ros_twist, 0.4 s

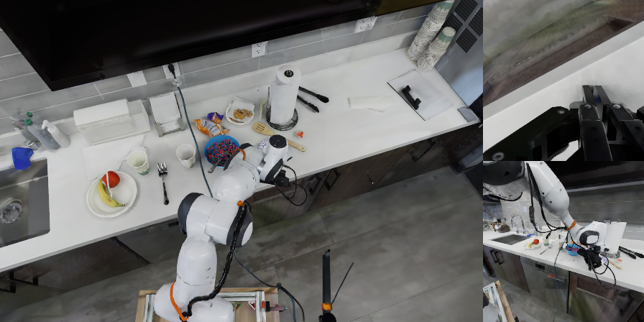R 567 -292 13, 1 0 -100, 21 98 0, 7. Camera -52 -147 1360, 47 -1 -88, -1 -100 0

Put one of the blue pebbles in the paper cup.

twist: {linear: {x: -0.031, y: 0.117, z: 0.127}, angular: {x: 0.00, y: 0.00, z: 0.00}}
gripper: {position: 0.000}
